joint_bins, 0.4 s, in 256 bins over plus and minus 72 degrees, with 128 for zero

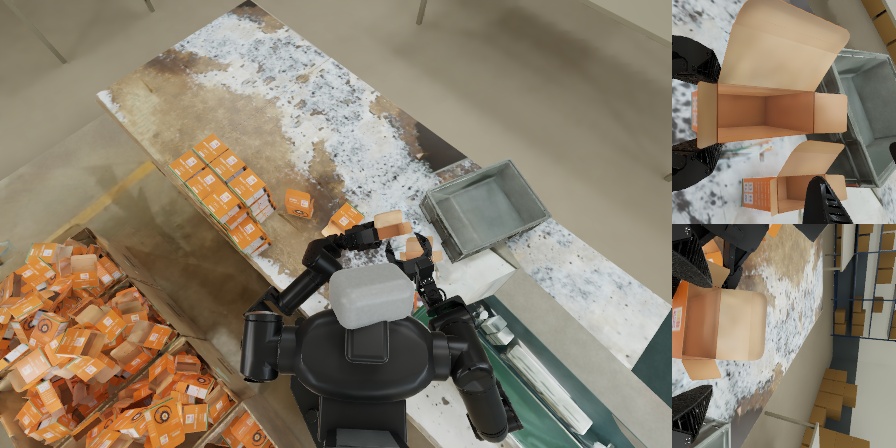R joints 37 -25 4 -154 -12 35 -4, 387 -151 256, 91 28 -30, 32 -94 10, 92. L joints -15 16 -42 -117 -28 48 -48, 434 -87 140, 39 -67 -64, -92 -24 -31, 46. Camera -9 51 1334, 37 2 -93, 4 -100 -1

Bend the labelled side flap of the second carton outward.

128 128 128 128 128 128 128 254 125 139 129 138 145 122 100 121
